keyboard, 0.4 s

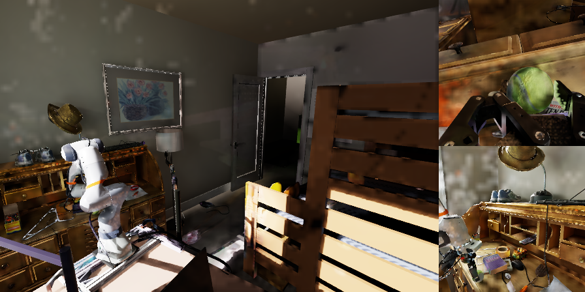R -992 880 1494, -14 96 23, -86 0 -52, 61. Camera 919, 0 23 97, 100 0 0

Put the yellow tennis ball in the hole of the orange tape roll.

> r2 x41
